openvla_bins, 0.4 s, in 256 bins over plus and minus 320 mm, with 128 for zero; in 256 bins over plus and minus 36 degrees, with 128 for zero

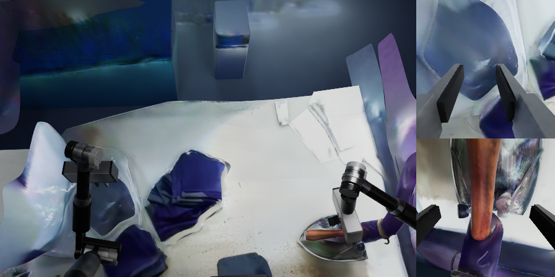R 465 303 1178, 27 55 79, -9 -80 59, 81. L -375 162 1225, 0 45 90, 100 -1 0, 27. Camera 1337, -1 -44 -90

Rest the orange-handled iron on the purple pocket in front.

133 138 140 128 129 134 254 128 128 128 128 128 128 83
